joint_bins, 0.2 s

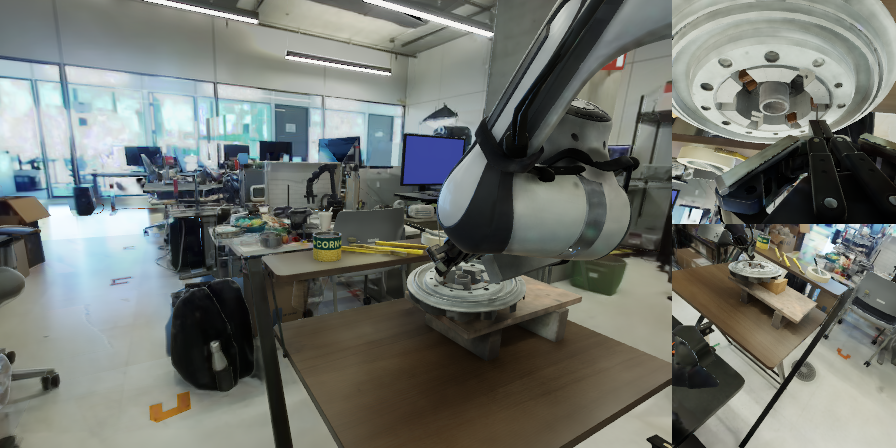R joints 35 46 -16 -115 46 199 -23, 693 107 156, 64 -13 -76, 2 99 -15, 3. Camera 243 530 358, 89 -40 -20, -40 -91 2

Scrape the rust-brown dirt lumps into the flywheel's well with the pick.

129 128 128 128 128 128 128 1
